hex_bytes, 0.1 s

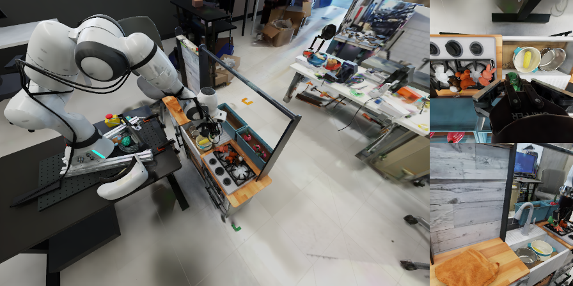R -23 775 626, 3 100 2, -55 0 84, 23. Camera 995, -1 81 59, 100 1 0

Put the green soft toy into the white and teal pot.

8238C98EB7F77FF812FFB
